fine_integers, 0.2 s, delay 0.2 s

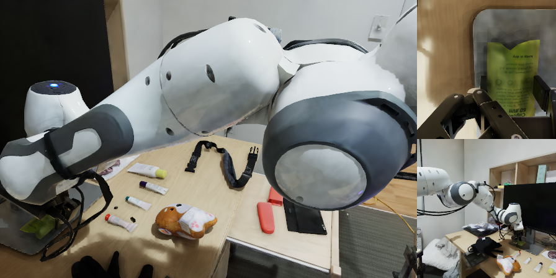R 836 152 30, 28 7 -96, 93 23 29, 54. Camera 267 376 519, 48 -74 -46, -83 -56 5
83634,15225,2986,18074,23219,3439,5432

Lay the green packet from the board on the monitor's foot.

83603,15445,2989,18109,23242,3509,1399
